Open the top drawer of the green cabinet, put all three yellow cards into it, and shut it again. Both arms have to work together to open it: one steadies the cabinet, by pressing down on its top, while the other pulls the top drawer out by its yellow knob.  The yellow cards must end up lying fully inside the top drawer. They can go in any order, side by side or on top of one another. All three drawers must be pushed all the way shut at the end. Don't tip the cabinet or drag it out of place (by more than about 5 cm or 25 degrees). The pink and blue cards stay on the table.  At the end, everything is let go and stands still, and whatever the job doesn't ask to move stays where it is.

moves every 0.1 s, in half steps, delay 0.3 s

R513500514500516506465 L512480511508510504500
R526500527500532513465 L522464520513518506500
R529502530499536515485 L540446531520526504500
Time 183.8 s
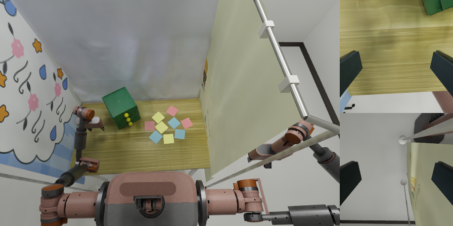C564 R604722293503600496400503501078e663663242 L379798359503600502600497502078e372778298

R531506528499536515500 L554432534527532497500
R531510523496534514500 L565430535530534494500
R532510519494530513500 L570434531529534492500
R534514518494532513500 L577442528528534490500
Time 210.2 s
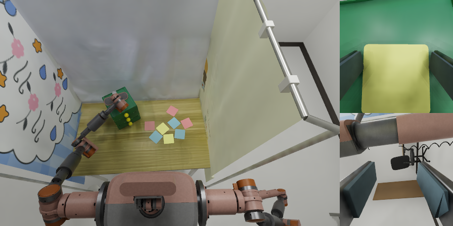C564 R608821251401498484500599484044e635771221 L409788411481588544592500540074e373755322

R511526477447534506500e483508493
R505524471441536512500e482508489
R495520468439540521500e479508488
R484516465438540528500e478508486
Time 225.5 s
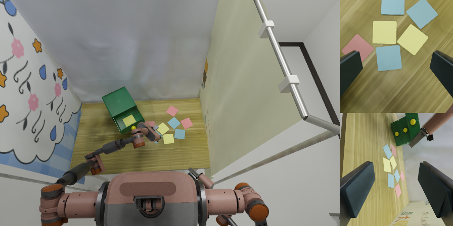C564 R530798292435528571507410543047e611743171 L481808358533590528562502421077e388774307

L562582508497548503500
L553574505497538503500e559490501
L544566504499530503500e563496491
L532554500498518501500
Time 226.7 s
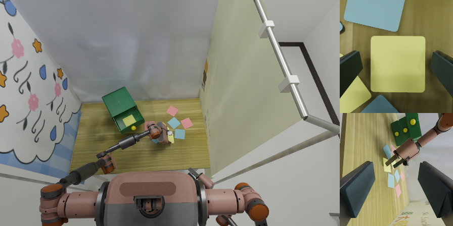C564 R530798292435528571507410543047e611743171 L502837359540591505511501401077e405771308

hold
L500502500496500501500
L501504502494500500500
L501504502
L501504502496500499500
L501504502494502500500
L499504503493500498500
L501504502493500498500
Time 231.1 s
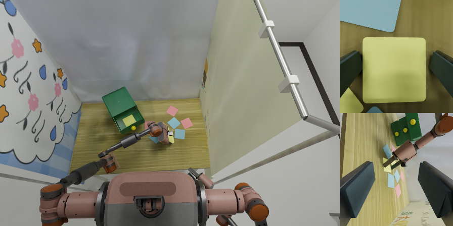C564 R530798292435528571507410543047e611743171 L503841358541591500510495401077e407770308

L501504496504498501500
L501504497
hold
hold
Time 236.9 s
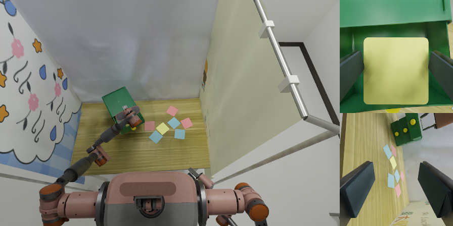C564 R530798292435528571507410543047e611743171 L431787381481591537588499548073e391766315

L497534499
L497524499
L500512500
hold
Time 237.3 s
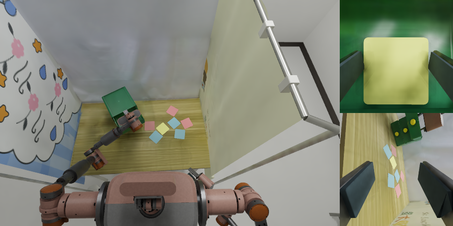C564 R530798292435528571507410543047e611743171 L429800381479591535585500552073e387770311

L500500500500498500514
L500500500500498500505
hold
hold
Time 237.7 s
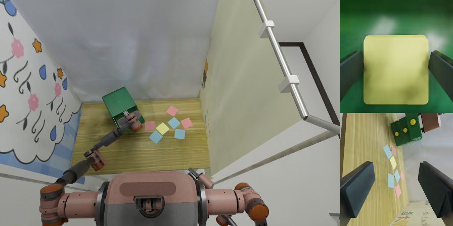C564 R530798292435528571507410543047e611743171 L429802380478591535585500553076e387771310

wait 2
L501470502500502500500
L503438503
L517414511502514499500
L530400519499526498500e502444550
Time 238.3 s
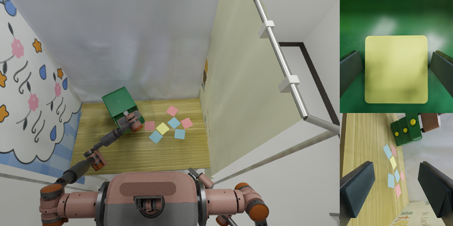C564 R530798292435528571507410543047e611743171 L428801380477591534585502553077e387769312

L546422529499538498500e496442550
L554446534499546498500
L556474534499546498500
L553492532497546499500
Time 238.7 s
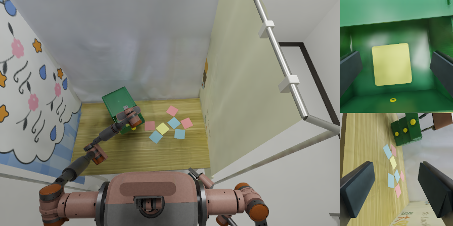C564 R530798292435528571507410543047e611743171 L433785383483591537592501540077e388762318

L553506530497548499500
L555512530497548499500
L554520528498546501500
L555522525498546501500
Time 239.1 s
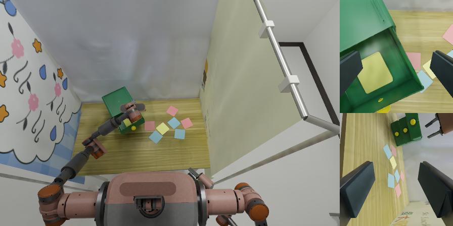C564 R530798292435528571507410543047e611743171 L446780390498592539600500504077e388755324

L554528522498546501500
L553534518500546500500
L550542510499546498500
L550546504497546499500
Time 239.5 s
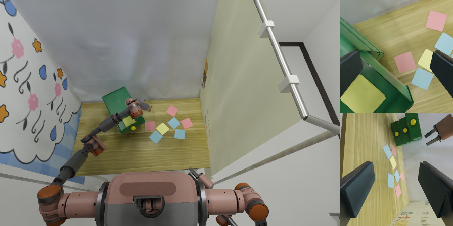C564 R530798292435528571507410543047e611743171 L458786396513593536593501463077e387751326

L547554494498546501500
L547562488500546500500
L544570481499546498495
L542574475499546498495
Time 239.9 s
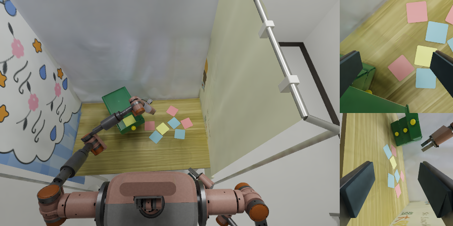C564 R530798292435528571507410543047e611743171 L469795397525593528573501432077e389750327

L538576470499546498495e521526482
L538580468499546498495e529528479
L538586464499544496495
L538588462499544496495
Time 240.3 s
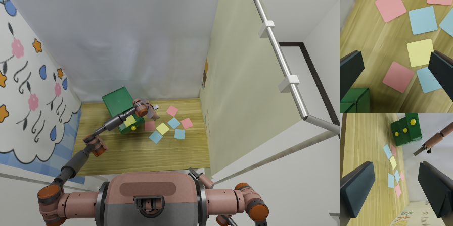C564 R530798292435528571507410543047e611743171 L478810393534592518542503409071e392752325

L529578469497536497495
L523568475497528499495
L515552482497518499495
L509540489497508499495
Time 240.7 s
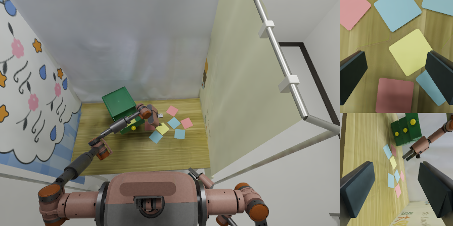C564 R530798292435528571507410543047e611743171 L485825387540591507513502401065e397755323

L505520496500502500495
L501506497500500500495
L500502500500500500495
hold
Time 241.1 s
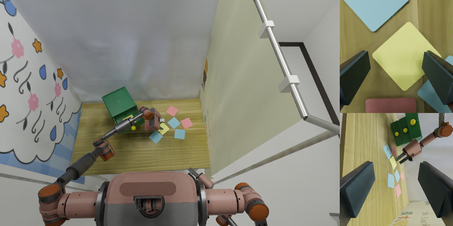C564 R530798292435528571507410543047e611743171 L487836383540591501501501400057e402755322

hold
hold
hold
L501500497
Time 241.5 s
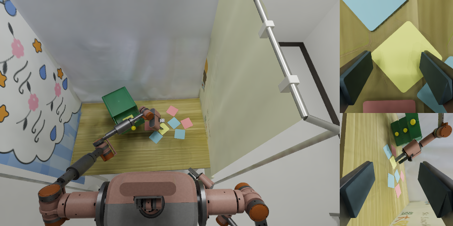C564 R530798292435528571507410543047e611743171 L487836383541591501501501400053e403756321

L503500497
L503504497
L503504497
L503502497
L503502497
L503502497
L503502497
L503502497
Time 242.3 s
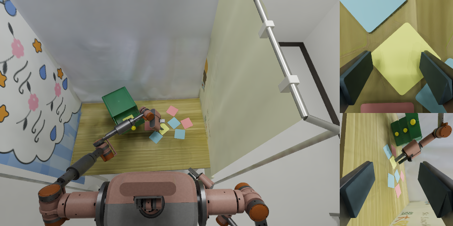C564 R530798292435528571507410543047e611743171 L488836383541591501501501400053e403756321

L503502497
L503502497
L503502497
L503502497
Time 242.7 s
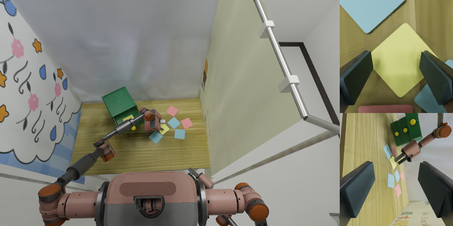C564 R530798292435528571507410543047e611743171 L489837382541591501501501400053e403756321

L505502496
L503504497
L503502497
L503502497
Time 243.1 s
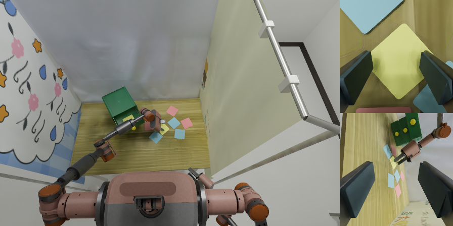C564 R530798292435528571507410543047e611743171 L489838381541591501501501400053e403756321

L503502497e511504494
L503502497e511504494
L505502496
L505502496498502501500
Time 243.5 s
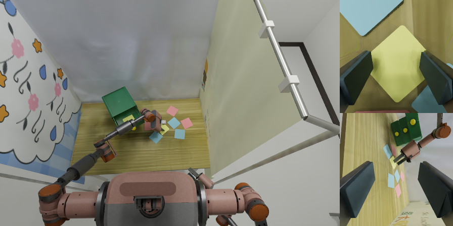C564 R530798292435528571507410543047e611743171 L490838381541591501501501400053e404757320

L503504497
L502504495
hold
L501502497
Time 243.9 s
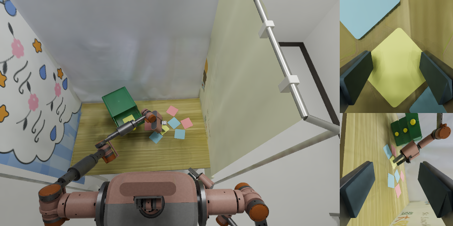C564 R530798292435528571507410543047e611743171 L491839380540591500500500400053e406757319

L502504499
L500506500
L500504500
L500504500
L500504500
L500504500
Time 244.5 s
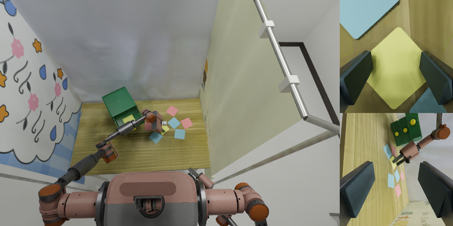C564 R530798292435528571507410543047e611743171 L491839380540591500500500400053e406757319

L502504499
L502504499
L500504500
L500504500
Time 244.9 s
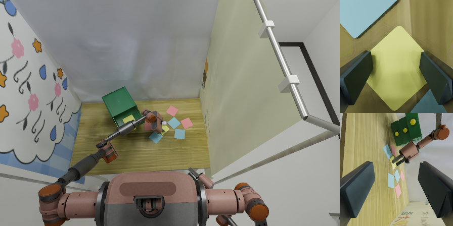C564 R530798292435528571507410543047e611743171 L491840380540592500500500400053e406757319

L500504500
L500504500
L500500500
hold
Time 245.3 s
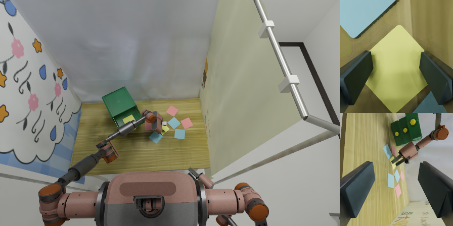C564 R530798292435528571507410543047e611743171 L491841380541591501500501400053e407757319

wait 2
L500502500
L500506500
L501504502500484500500
L499502503500470500500
L498504501502470499500
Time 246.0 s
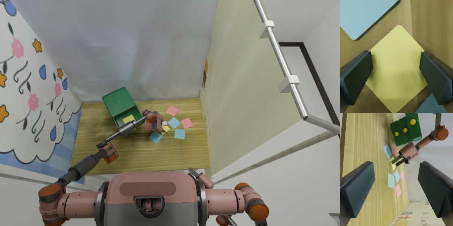C564 R530798292435528571507410543047e611743171 L492841380541591501500501400053e407758319

L498504501503470501500
L498504501501470502500
L498504501500470500500
L498502501502470499500e503530472
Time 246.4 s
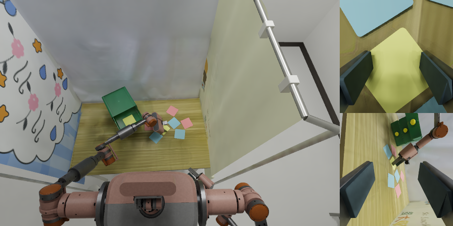C564 R530798292435528571507410543047e611743171 L493841381540591511525500403053e404763316

L500502500502470499500e509528470
L499504498500468500500
L497504499499468503500
L499504498501470502500
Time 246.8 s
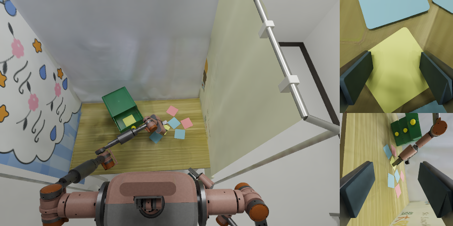C564 R530798292435528571507410543047e611743171 L493841381537591520547500412053e404768311

L500504500500470500500
L497504499500468500500
L497504499500468500500
L497504499500470500500
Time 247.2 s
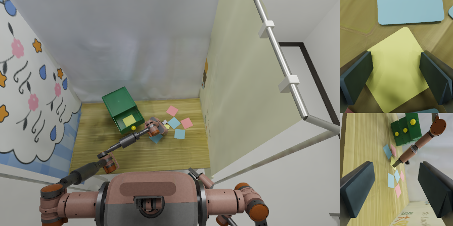C564 R530798292435528571507410543047e611743171 L492841382532591528565500424053e406771307

L497502499500468500500
L497504499498468501500
L497504499499470503500e509486514
L497502499501484502500
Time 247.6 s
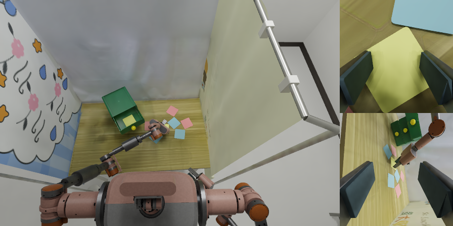C564 R530798292435528571507410543047e611743171 L492841383523590536584500446053e410772304

hold
L499504498
L499504498
L500500500
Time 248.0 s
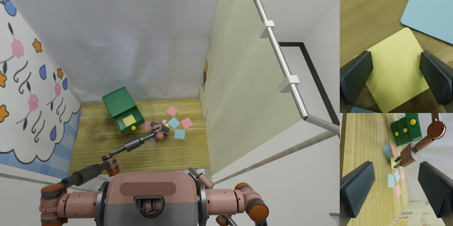C564 R530798292435528571507410543047e611743171 L491841383518590538591500458053e412771305

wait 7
L499490498500512500500
L499480498498524501500
L499482498498534501525
L500488500498542501525
L500490500496544501507
L500492500497544503500e489486518
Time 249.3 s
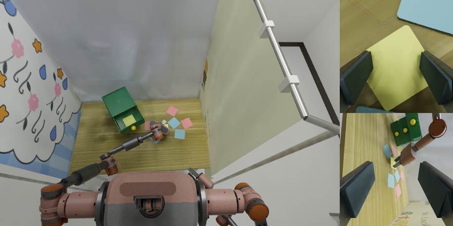C564 R530798292435528571507410543047e611743171 L491840381523592533582500443071e409770307

L502490499499544503500e495484516
L501490497496544501500
L501490497496544501500
L500488500499542503500
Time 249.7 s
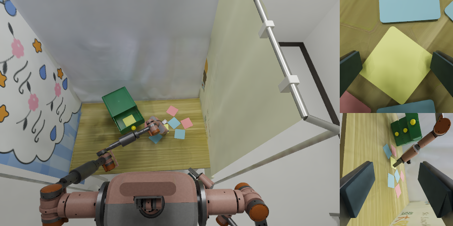C564 R530798292435528571507410543047e611743171 L491838381530592524560501420078e405767311

L500490500499536503500
L500492500499530503500
L496496501499522503500
L501496502500514500500e511492502
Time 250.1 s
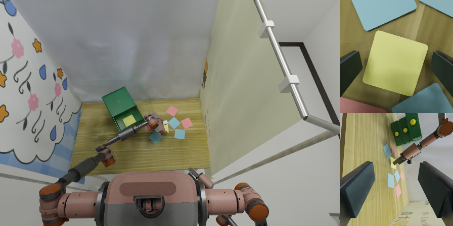C564 R530798292435528571507410543047e611743171 L491837380534593511530501404078e405762316

L501498502500506500500e508500497
hold
hold
hold
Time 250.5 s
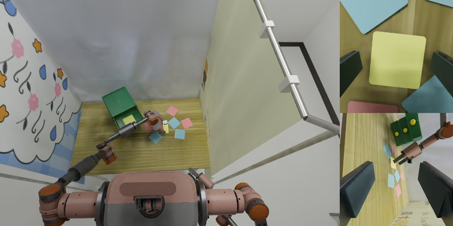C564 R530798292435528571507410543047e611743171 L491836380534594506515500401078e406759318

hold
L501500502500502500500
L501502502498504501500
L502506499497504499500
L503504501497504499500
L501504502498506501500
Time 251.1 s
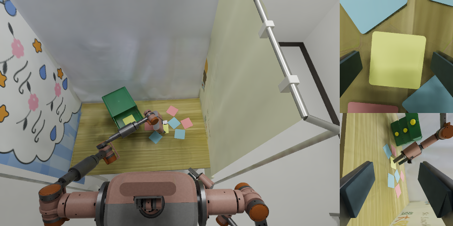C564 R530798292435528571507410543047e611743171 L490837380533594505513500401078e407758318

L503504501498506501500
L503504501
L503504501497504499500
L503504501497506499500
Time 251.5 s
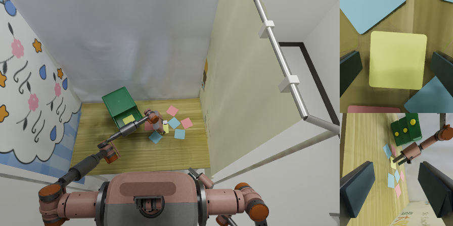C564 R530798292435528571507410543047e611743171 L491838380534594502510499401078e409756319

L501504502497504499500
L501504502498506501500
L500504500498506501500
L499502504498506501500
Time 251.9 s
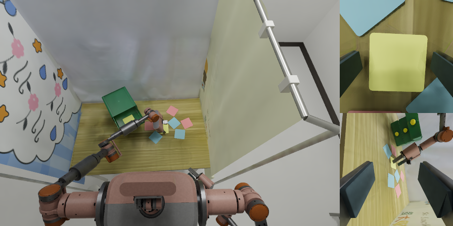C564 R530798292435528571507410543047e611743171 L491838380535594500508497400078e411753321

L501504502e507464521
L496504506
L497504503
L498504501
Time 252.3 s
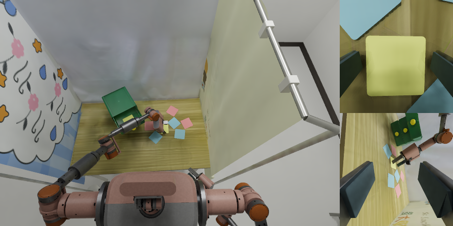C564 R530798292435528571507410543047e611743171 L492839380535594497504495400078e411749324

L500504500
L499504503
L499504503
L499504503
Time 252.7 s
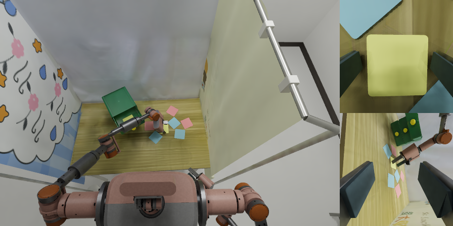C564 R530798292435528571507410543047e611743171 L492840380535594497504495400078e412747325

L499504503
L499504503
L499504503
L500500500
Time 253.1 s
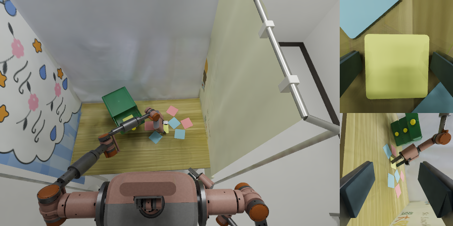C564 R530798292435528571507410543047e611743171 L492841380535594497504495400078e412745325

L500500500
hold
hold
L500500500
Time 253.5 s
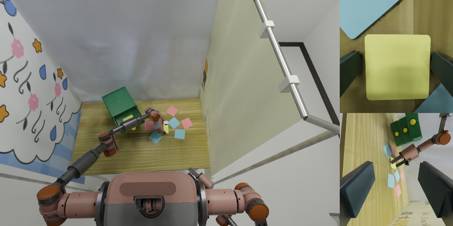C564 R530798292435528571507410543047e611743171 L492841380534594497504496400078e412744326

L499500498
L499500498
L499502496e498524488
L499504496e500530483
L502504495
L502500495
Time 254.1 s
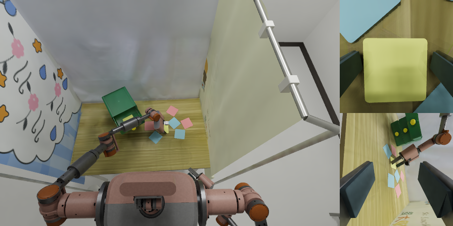C564 R530798292435528571507410543047e611743171 L492841379534594497503496400078e412745325

L500500494
L501500496e501516489
L501502496e503524484
L503504497502498499500
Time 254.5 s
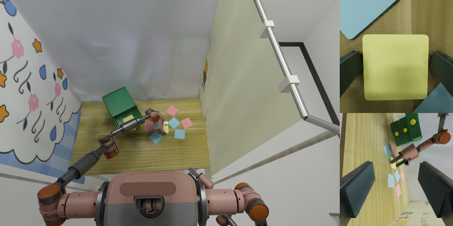C564 R530798292435528571507410543047e611743171 L492841379534594498504496400078e412749324

L501504497
L499502496504502499500
L501502496e496528482
L501504496503500501500e504528480
